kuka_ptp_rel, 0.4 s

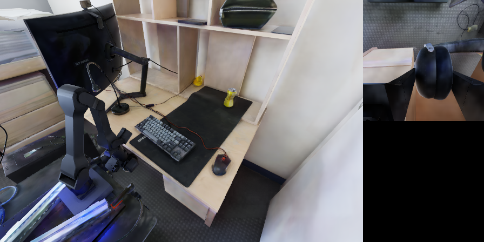R joints 12 117 21 19 -3 -167, 222 54 -104, 21 9 -97, 1 99 10, 46. Camera -6 -467 618, 63 42 -65, 56 -83 0

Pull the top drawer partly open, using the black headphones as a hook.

PTP_REL {A1 -0.58, A2 4.76, A3 -0.40, A4 7.08, A5 0.88, A6 -0.84}
GRIP(1.9)
